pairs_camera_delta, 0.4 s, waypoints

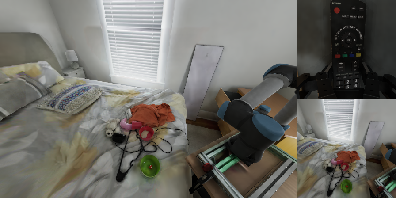R 1028 317 1058, -3 83 56, 97 16 -18, 45. Camera 696, 3 -82 -57

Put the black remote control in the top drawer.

position x=+0 y=+2 z=+1 rotation rx=+0.0 ry=-0.1 rz=+0.0 grip=+17
